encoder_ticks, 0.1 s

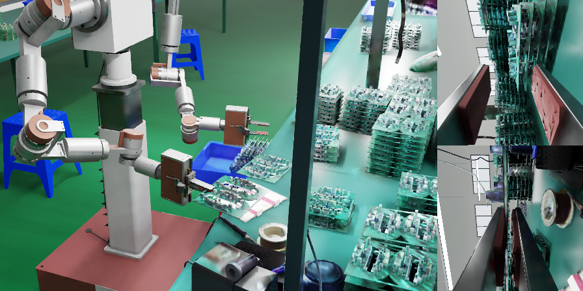R joints 128 -49 -165 -99 -44 68 -166, 547 -433 148, 98 -17 -6, -6 1 -100, 4. L joints -87 -100 145 -61 102 74 -20, 534 170 97, 96 26 -6, -6 1 -100, 31. Torso joints 136. Base. Camera 1072 -1700 918, -33 85 -42, 93 36 0
3507,1493,166,924,1552,2820,163,4,1059,909,3699,1350,3208,2889,1815,31,136,0,0,2048

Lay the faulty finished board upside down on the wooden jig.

3507,1493,166,924,1552,2820,163,0,1023,906,3672,1376,3191,2879,1805,29,136,0,0,2048
